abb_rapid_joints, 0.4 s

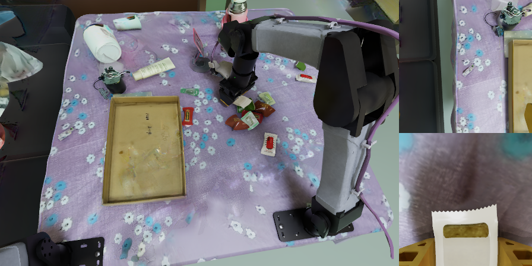R joints 18 128 97 -61 0 -17, 397 -178 12, -2 -1 -100, 57 -82 0, 40. L joints 12 78 102 -85 6 11, 275 347 319, 49 -1 -87, -2 -100 0, 93. Camera 29 12 559, 41 -10 -90, -13 -99 5
T_ROB_R: MoveAbsJ [18.5,127.9,97.4,-60.8,0.2,-16.5], vmax, fine, tool0;
T_ROB_R: g_MoveTo 40.2;
T_ROB_L: MoveAbsJ [11.7,77.7,101.8,-85.2,6.4,11.0], vmax, fine, tool0;
T_ROB_L: g_MoveTo 93.0;

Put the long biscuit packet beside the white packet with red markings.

T_ROB_R: MoveAbsJ [18.4,126.5,97.4,-61.2,0.0,-16.6], vmax, fine, tool0;
T_ROB_R: g_MoveTo 38.6;
